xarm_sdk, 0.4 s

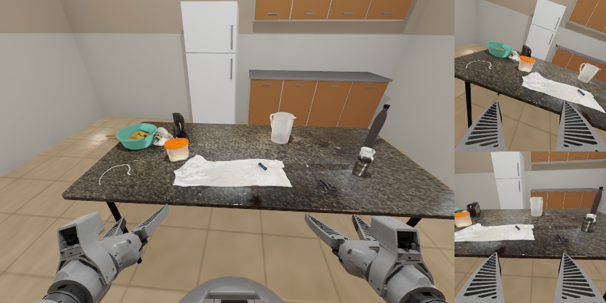R 208 -256 190, 92 0 -39, 0 -100 -2, 119. L 209 253 190, 92 -1 -39, 11 -95 30, 119. Base. Camera -115 23 612, 84 1 -54, 1 -100 0
right.set_servo_cartesian([207.6, -256.2, 190.2, -176.5, -67.1, -3.5])
right.set_gripper_position(842)
left.set_servo_cartesian([209.4, 253.2, 190.4, 142.4, -60.7, 40.8])
left.set_gripper_position(843)
base.move(0.0, 0.0, 0.0)

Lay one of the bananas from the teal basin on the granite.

base.move(19.4, 4.3, 0.0)
